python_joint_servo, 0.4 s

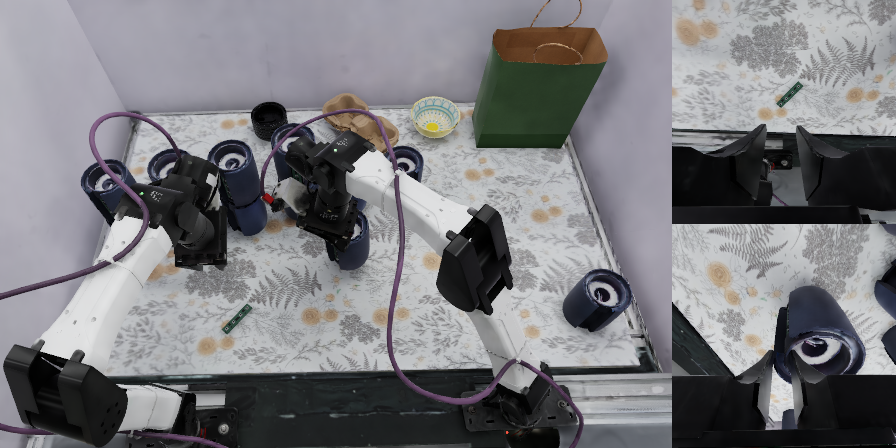R joints 44 125 123 -79 -8 -27, 300 -4 140, 2 19 -98, 95 -30 -4, 17. L joints -19 78 76 -69 -7 -17, 248 230 186, 35 1 -94, -1 -100 -1, 34. Camera -178 11 952, 54 -1 -84, -6 -100 -3
right.servo_j([0.774, 2.182, 2.150, -1.387, -0.137, -0.477])
right.gripper.move(0.017)
left.servo_j([-0.328, 1.363, 1.325, -1.203, -0.116, -0.295])
left.gripper.move(0.034)

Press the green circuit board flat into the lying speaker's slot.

right.servo_j([0.768, 2.149, 2.005, -1.260, -0.164, -0.500])
right.gripper.move(0.000)
